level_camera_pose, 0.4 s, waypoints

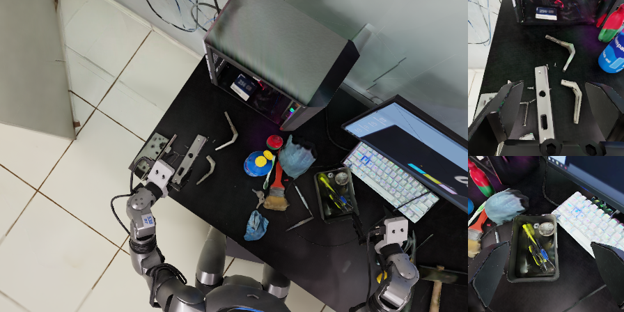R 361 847 -93, -16 62 77, 99 6 16, 82. L -149 880 34, 51 58 63, 80 -6 -60, 64. Camera 1022, 0 100 6, 100 0 0
R590712227484562577599506516082 L463720258551558563580494440064

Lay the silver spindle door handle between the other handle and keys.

L476728265559557557571497429049
